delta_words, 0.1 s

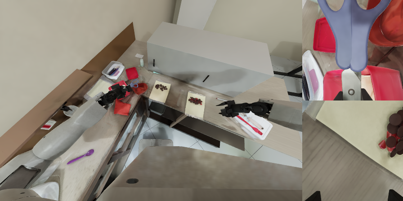R 510 606 216, -28 92 27, -26 -34 90, 57. L -214 554 374, 21 61 76, 33 69 -64, 15. Base. Camera 741, -1 90 43, 100 1 0

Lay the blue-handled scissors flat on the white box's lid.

R left 20 up 3 away 6 tipaway 2 ccw 4 tipright 1 open 1 L right 17 up 4 away 12 tipaway 1 cw 2 tipleft 3 close 15
